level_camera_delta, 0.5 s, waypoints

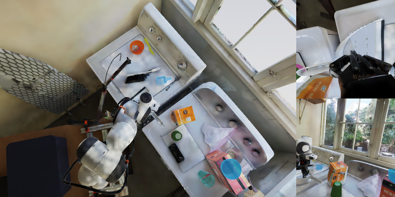R -8 1303 191, 0 100 -3, -44 2 90, 4. Camera 1345, 1 98 20, 100 -1 0

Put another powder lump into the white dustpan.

R499506511503500501524
